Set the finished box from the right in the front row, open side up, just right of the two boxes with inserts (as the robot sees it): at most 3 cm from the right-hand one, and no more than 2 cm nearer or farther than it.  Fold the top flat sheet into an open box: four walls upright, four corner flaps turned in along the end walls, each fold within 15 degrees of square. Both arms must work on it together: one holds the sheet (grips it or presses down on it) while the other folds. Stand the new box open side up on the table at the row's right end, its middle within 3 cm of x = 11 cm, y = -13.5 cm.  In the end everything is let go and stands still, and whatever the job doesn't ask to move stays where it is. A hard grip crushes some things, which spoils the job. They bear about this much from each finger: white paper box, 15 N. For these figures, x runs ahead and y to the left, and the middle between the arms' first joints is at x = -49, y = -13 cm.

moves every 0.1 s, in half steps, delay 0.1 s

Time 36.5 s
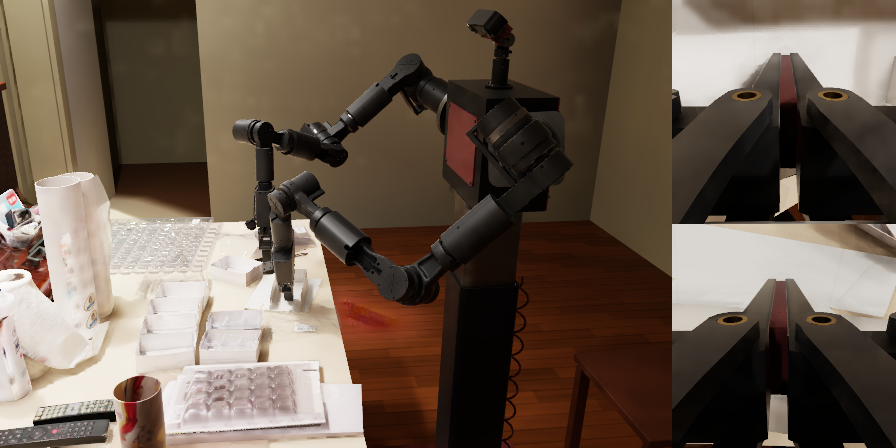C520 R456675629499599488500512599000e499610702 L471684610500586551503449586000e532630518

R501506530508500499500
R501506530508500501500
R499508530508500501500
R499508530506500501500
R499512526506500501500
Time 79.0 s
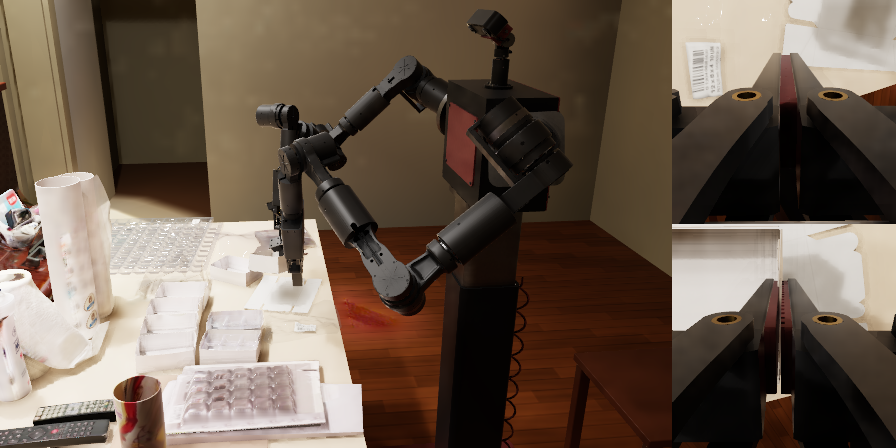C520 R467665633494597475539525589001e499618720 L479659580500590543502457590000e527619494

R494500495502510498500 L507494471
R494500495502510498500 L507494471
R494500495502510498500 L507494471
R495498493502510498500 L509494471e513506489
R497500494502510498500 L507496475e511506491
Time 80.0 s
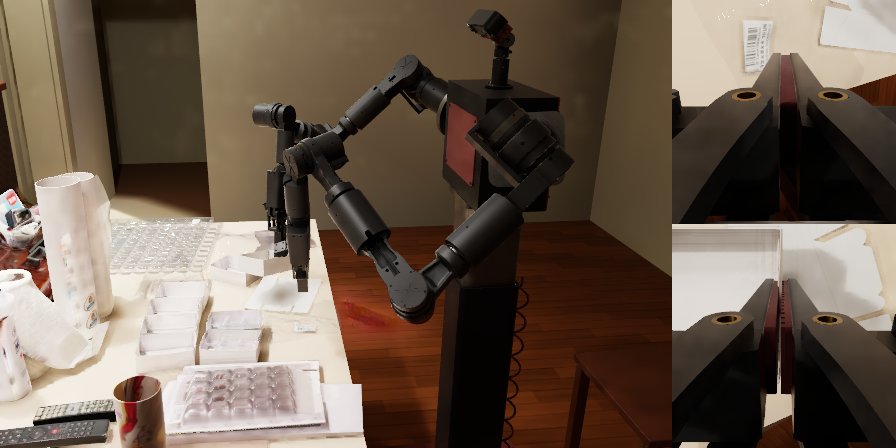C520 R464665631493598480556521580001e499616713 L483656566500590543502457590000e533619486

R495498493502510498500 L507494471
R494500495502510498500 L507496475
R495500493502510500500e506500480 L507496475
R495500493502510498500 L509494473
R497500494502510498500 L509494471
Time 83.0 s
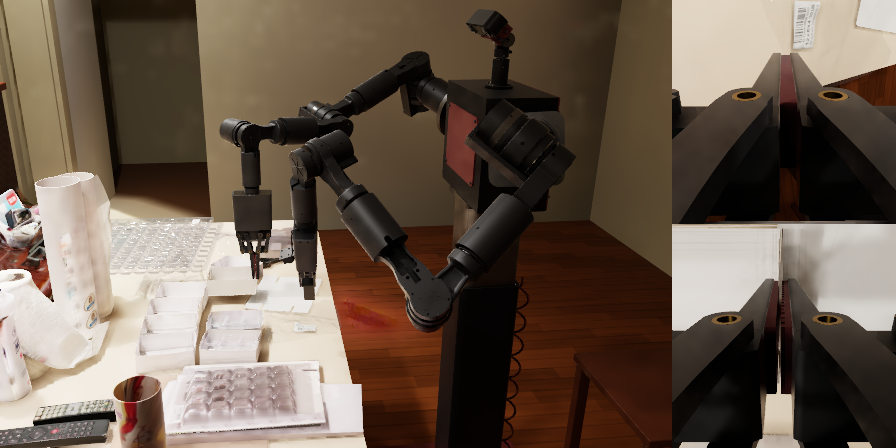C520 R449674617500600501600500508001e502586678 L487653551500590543502457590000e539618476

R500512500
R500510500
R500508500
R500506500
R500506502
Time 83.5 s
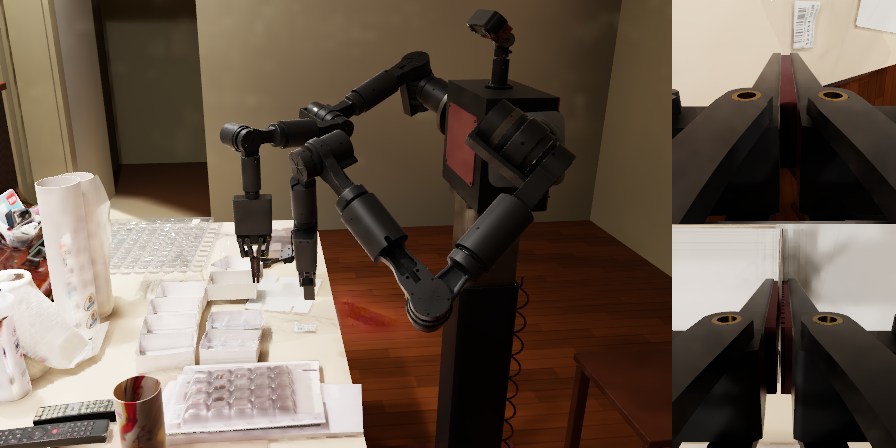C520 R449676618500600501600500508001e502587678 L487653551500590543502457590000e539618476

R500506500
R500508500
R500506500
R500506500
R502506500
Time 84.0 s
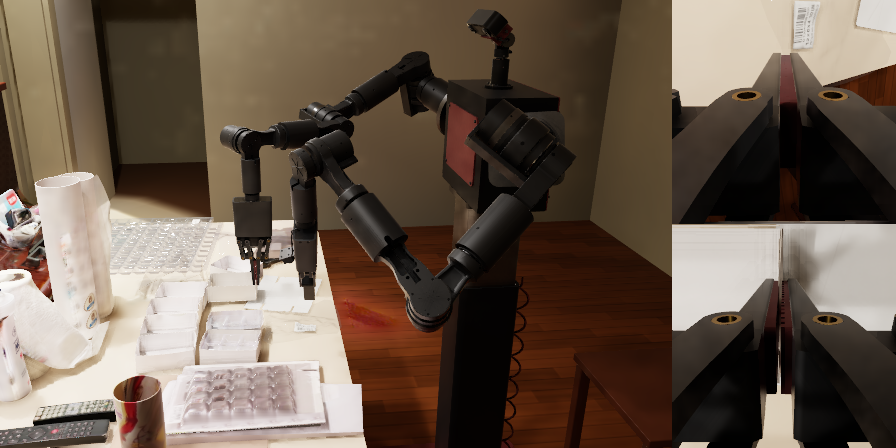C520 R449678618500600501600500508001e502587678 L487653551500590543502457590000e539618476

R500506500
R500504500e493494505
R500504502
R500504500
R500506502
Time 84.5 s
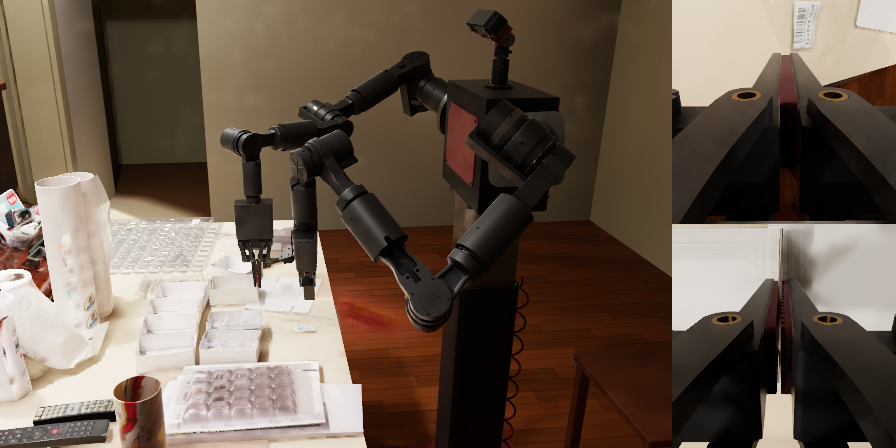C520 R450679617501600501600499509001e502586678 L487653551500590543502457590000e539618476

R500506502
R500506500
hold
hold
hold
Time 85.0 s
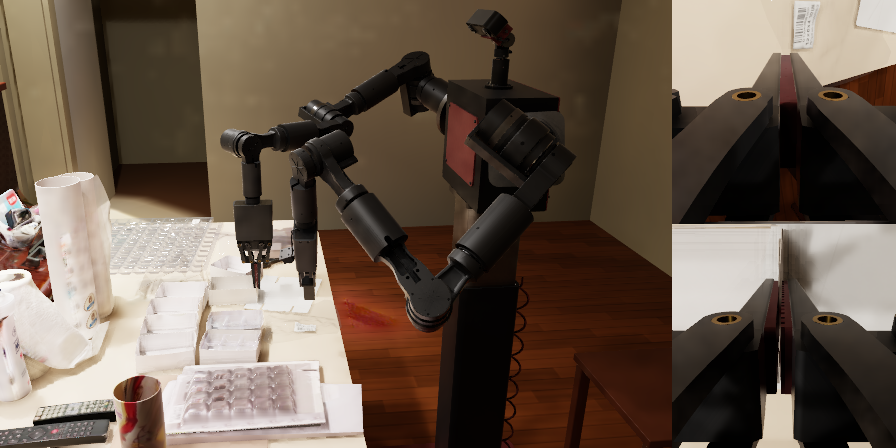C520 R450679617500600501600500509001e502586678 L487653551500590543502457590000e539618476

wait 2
R500500500500500500540
R500500500500500500540
R500500500500500500533
R500500500500500500514
hold
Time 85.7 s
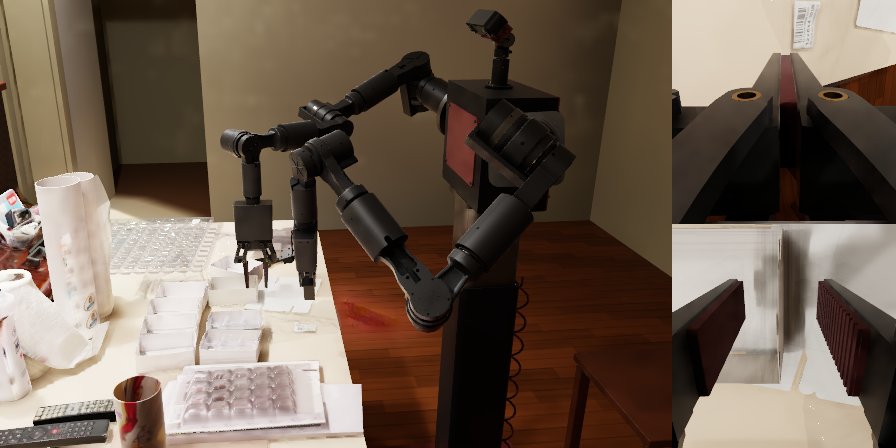C520 R450680617500600501600500509041e502586678 L487653551500590543502457590000e539618476

hold
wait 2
R500488500
R500476500
R500472500
R498470500
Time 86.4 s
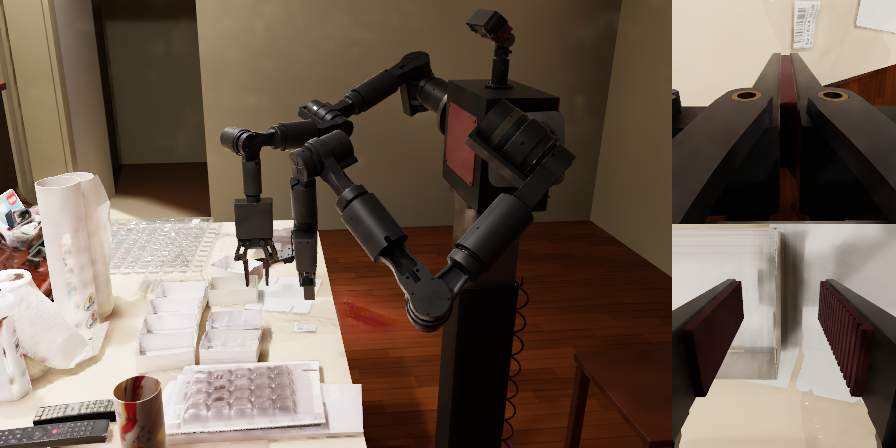C520 R450677617501600501600499509042e502586678 L487653551500590543502457590000e539618476

R498470500
R500474500
R500476504
R497474508
R495472510498502502500
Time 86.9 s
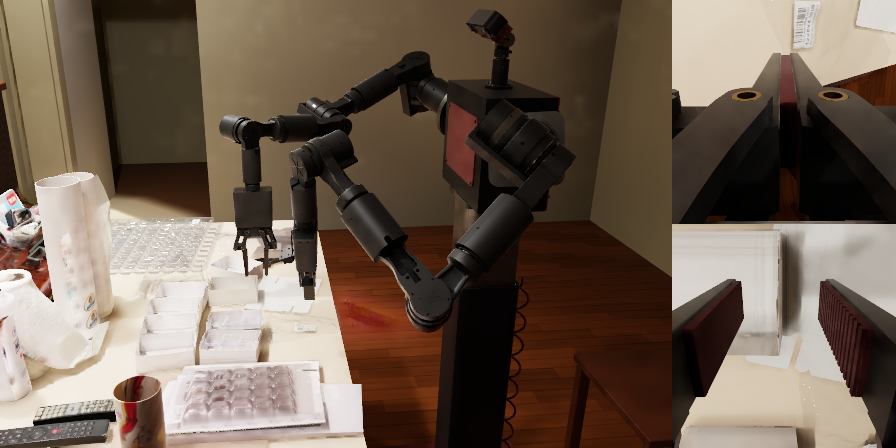C520 R450670617500600501600500509042e501586679 L487653551500590543502457590000e539618476

R497472508
R497476510e491500511
R494482516490512501500
R492488523482524502500
R494500521488516503500
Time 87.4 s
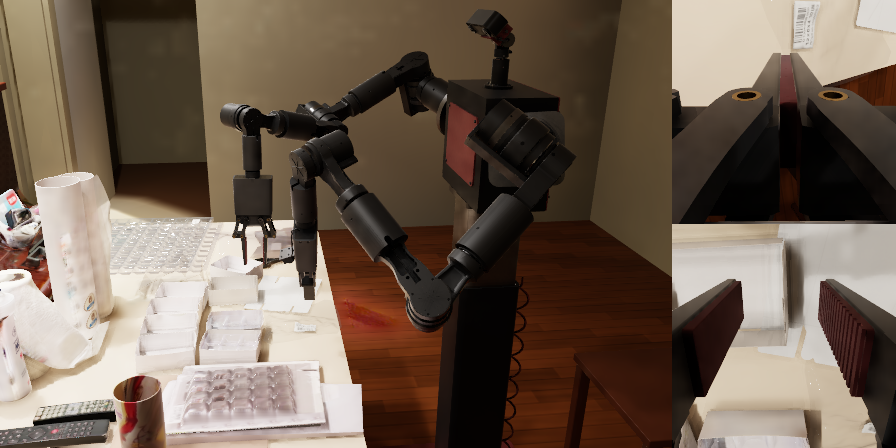C520 R449664620499600496600501502042e498591685 L487653551500590543502457590000e539618476

R494502521490510503500
R494498523488514503500
R493498529486518503500
R494500521490512501500
R494502521490510501500
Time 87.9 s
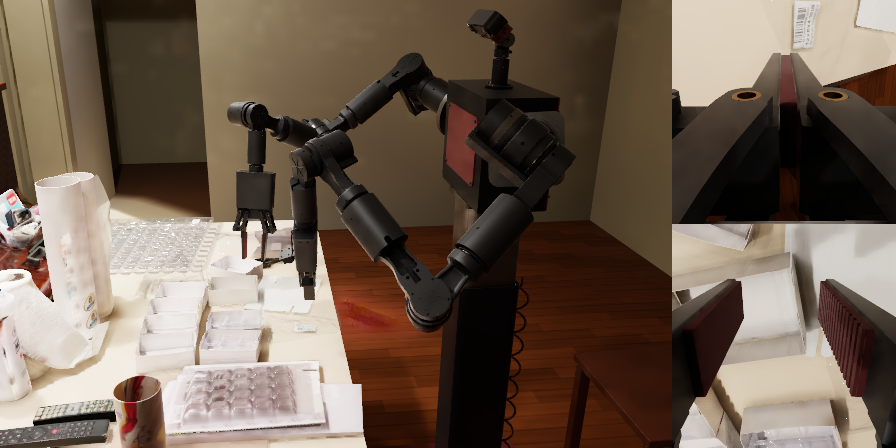C520 R447664626495599485599503488042e498606698 L487653551500590543502457590000e539618476

R494498521488514503500
R493500525490514503500
R494500521490512503500
R494498520490510501500
R496498518492510501500
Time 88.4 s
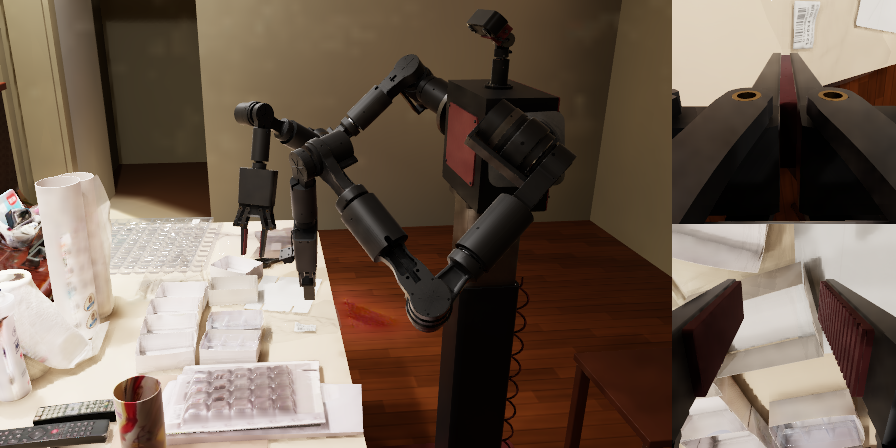C520 R446663630491597476597503477042e500614705 L487653551500590543502457590000e539618476

R496500516492510501500e519528510
R497500514494508501500e521528506
R497500514494508501500
R499500512494508501500
R499500510496506502500
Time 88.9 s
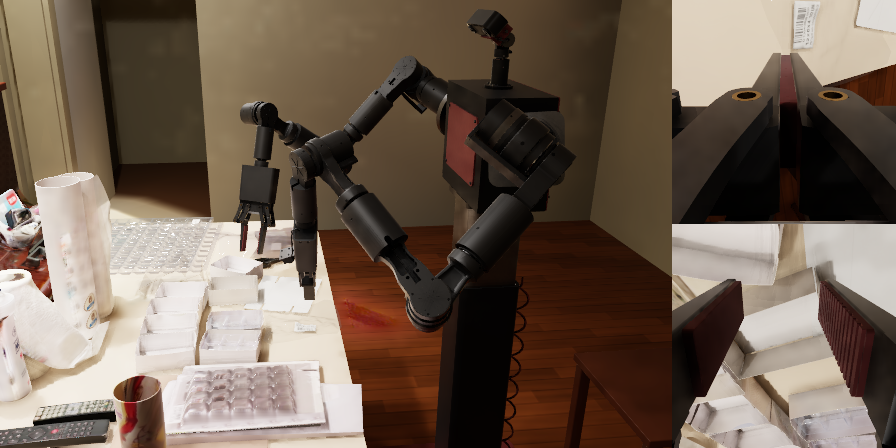C520 R444663635488595471595502468042e503620709 L487653551500590543502457590000e539618476

R499500508496504502500
R497500508496506500500e517516494
R497500508496506500500e519516490
R500498504496504500500
R499500506496504502500
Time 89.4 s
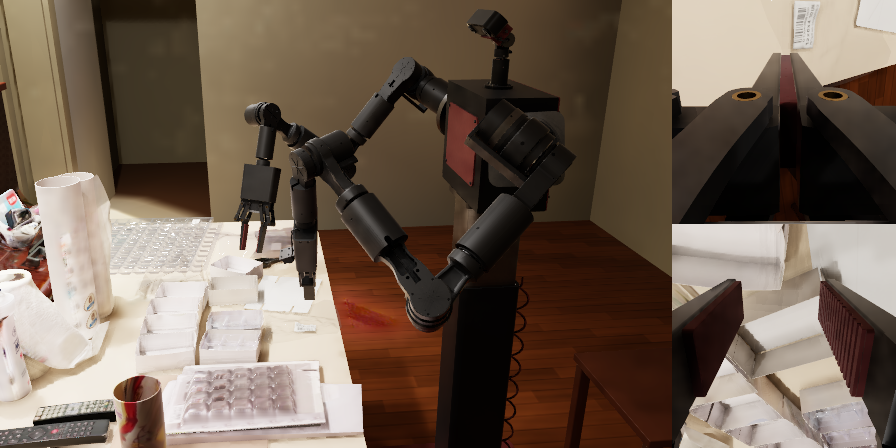C520 R444662636486594468593502464042e506624709 L487653551500590543502457590000e539618476

R499500506
R499500506496502500500
R500498504496504500500e513510489
R499500506e515510487
R500500502498504500500
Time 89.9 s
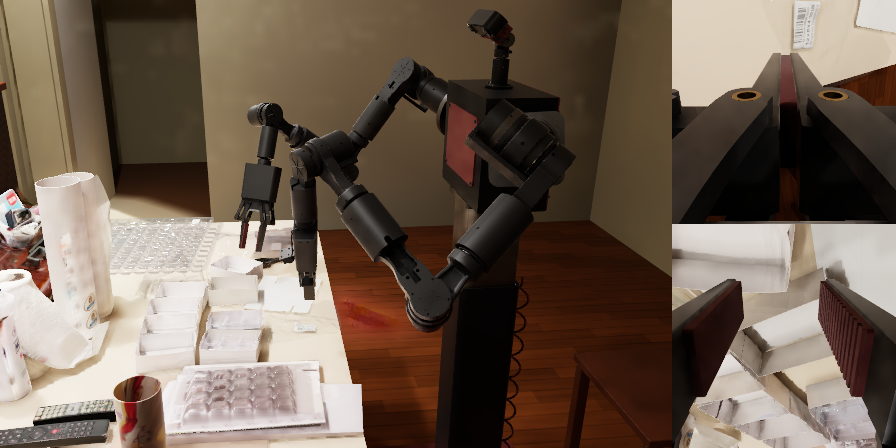C520 R443662638484592465592501461042e509626710 L487653551500590543502457590000e539618476

R500500504
R500500504498502502500
R500498504496504502500
R500500504
R500500504498502500500e513506489
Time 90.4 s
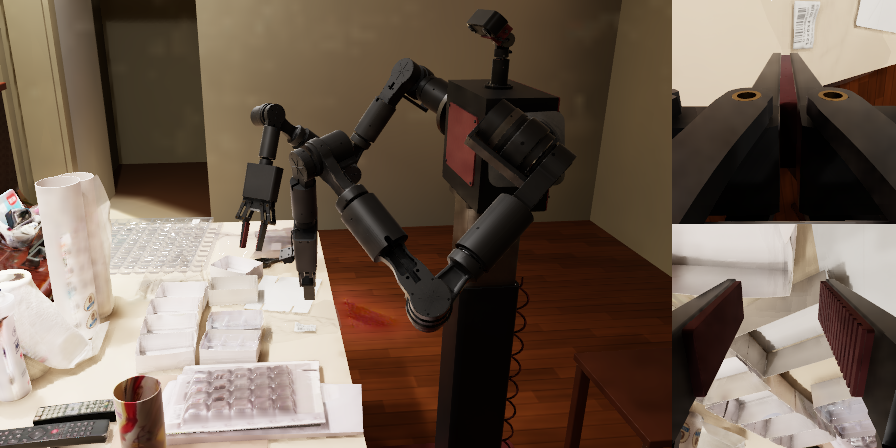C520 R443662639483592464591501458042e511628709 L487653551500590543502457590000e539618476

R498500504498502500500e513508487
hold
hold
hold
hold
